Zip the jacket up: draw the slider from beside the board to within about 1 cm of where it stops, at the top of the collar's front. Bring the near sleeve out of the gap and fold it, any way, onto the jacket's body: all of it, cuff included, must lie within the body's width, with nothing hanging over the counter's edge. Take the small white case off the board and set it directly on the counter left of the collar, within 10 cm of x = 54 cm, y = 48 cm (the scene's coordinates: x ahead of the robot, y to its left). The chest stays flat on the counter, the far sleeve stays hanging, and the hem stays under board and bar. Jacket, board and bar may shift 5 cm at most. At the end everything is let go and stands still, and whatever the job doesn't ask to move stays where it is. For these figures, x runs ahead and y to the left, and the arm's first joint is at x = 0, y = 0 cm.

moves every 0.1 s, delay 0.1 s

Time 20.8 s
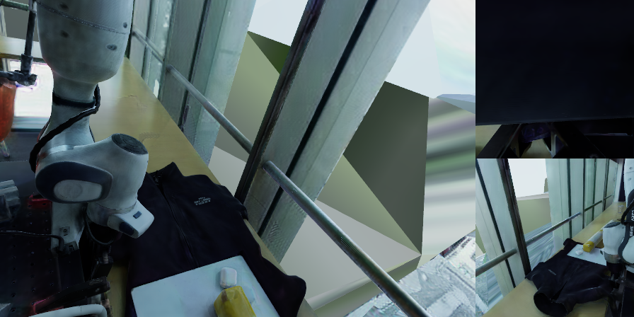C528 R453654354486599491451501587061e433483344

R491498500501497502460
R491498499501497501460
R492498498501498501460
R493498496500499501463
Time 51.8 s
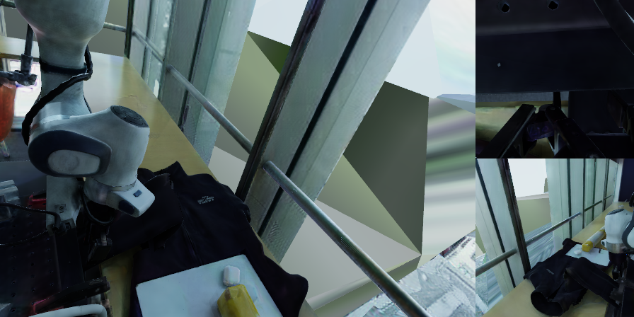C528 R451641353485599491449500586053e426471339

R501528507
R502525507
R502523507
R503519507
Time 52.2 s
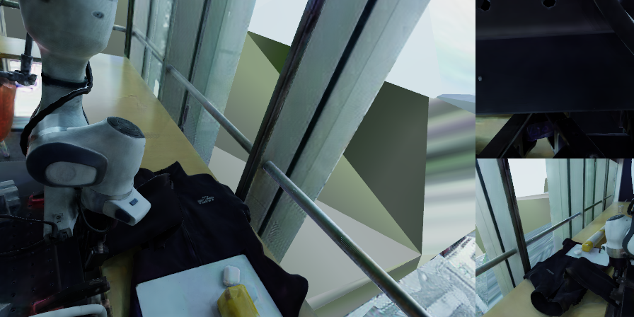C528 R450646353485598491448501586053e428476341

R502519507
R502519507
R502519506
R502517506
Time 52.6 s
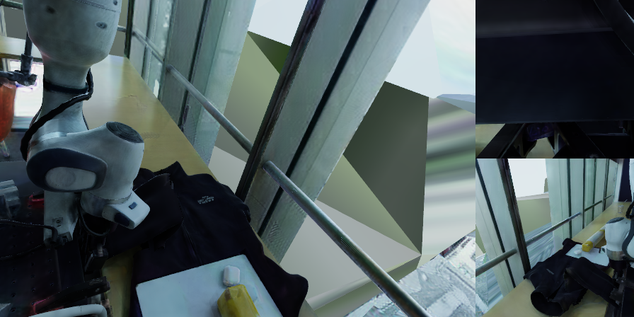C528 R450649353486598490448501586053e430478342

R502515506
R502512507
R502511507
R503510507502501500460
